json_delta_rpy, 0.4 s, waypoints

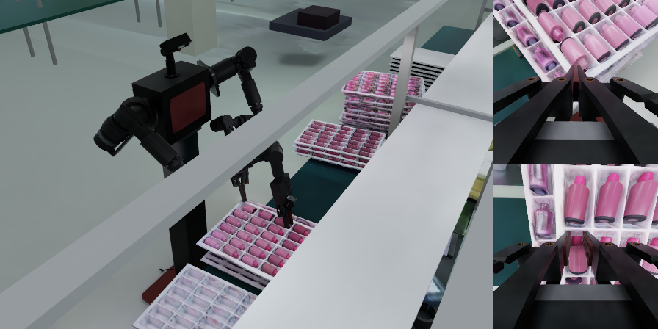R 585 -73 204, 24 2 -97, 3 -100 -1, 20. L 341 -45 208, 51 -37 -78, -59 -81 0, 0. Camera 1195 -1307 1435, -46 69 -56, 83 55 0

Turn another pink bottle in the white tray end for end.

{"right": {"position": {"x": -1.4, "y": -2.6, "z": 23.0}, "rotation": {"roll": -0.4, "pitch": 0.7, "yaw": -0.1}, "grip": 0.17}, "left": {"position": {"x": -0.4, "y": 1.2, "z": -1.6}, "rotation": {"roll": -0.1, "pitch": 0.1, "yaw": 0.0}}}
